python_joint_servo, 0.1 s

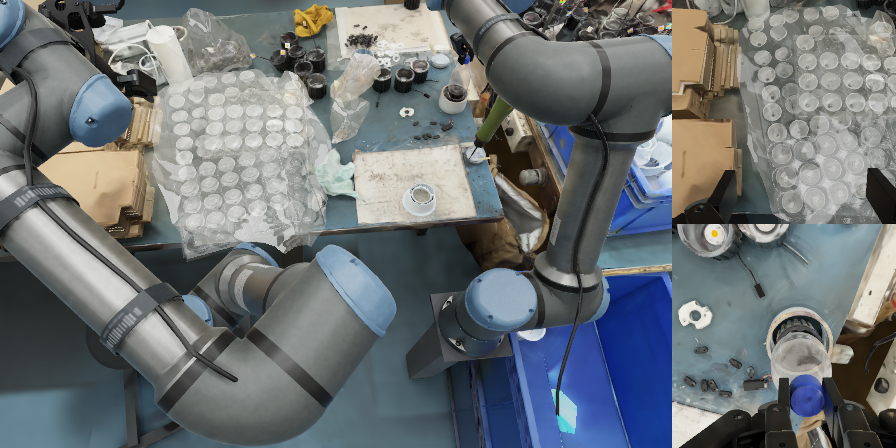R joints -88 -121 -73 -77 90 -18, 700 -417 184, -1 0 -100, 33 -94 0, 24. L joints -44 -53 -110 -85 70 41, 373 363 430, 49 0 -87, 0 -100 0, 88. Camera -194 24 961, 46 -3 -89, -9 -100 -1
right.servo_j([-1.540, -2.106, -1.266, -1.347, 1.575, -0.323])
right.gripper.move(0.024)
left.servo_j([-0.776, -0.924, -1.923, -1.487, 1.213, 0.707])
left.gripper.move(0.088)

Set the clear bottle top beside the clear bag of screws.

right.servo_j([-1.538, -2.102, -1.268, -1.345, 1.575, -0.321])
right.gripper.move(0.020)
